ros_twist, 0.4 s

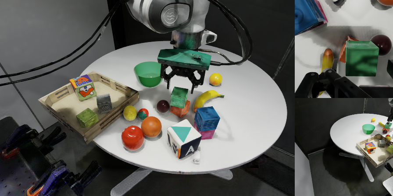R 629 -230 118, -1 0 -100, -32 95 1, 81. Camera 190 -448 487, 58 50 -65, 63 -77 -3

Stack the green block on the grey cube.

twist: {linear: {x: -0.001, y: 0.000, z: -0.028}, angular: {x: 0.00, y: 0.00, z: 0.00}}
gripper: {position: 0.081}
